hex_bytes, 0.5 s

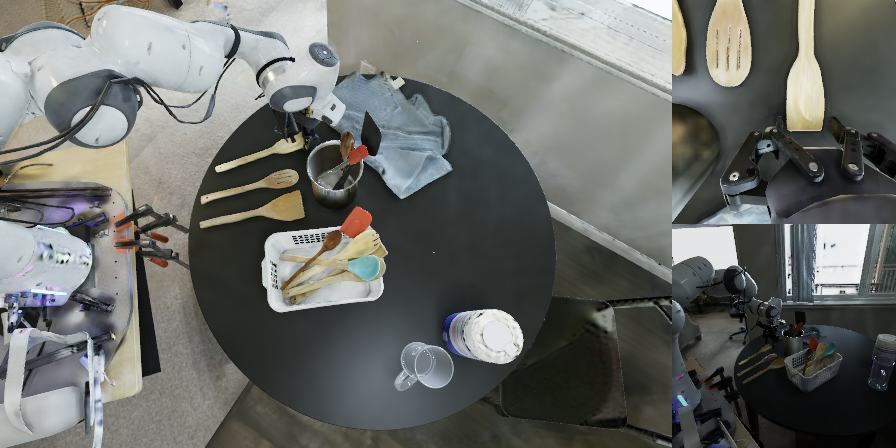R -104 921 559, -24 97 -2, -36 -7 93, 71. Camera 938, 0 96 29, 100 0 0

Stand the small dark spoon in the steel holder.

8087FD80181D7F880432E
